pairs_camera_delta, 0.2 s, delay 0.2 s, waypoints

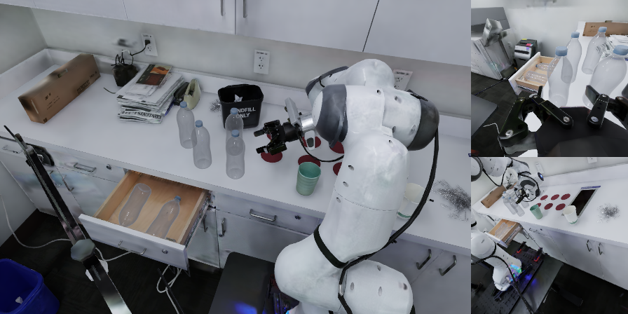R 71 -51 1099, -93 30 22, -5 -70 71, 87. Camera 893, 0 -71 -70

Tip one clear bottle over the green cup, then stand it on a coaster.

position x=-74 y=+30 z=+23 rotation rx=+0.3 ry=+0.3 rz=-0.3
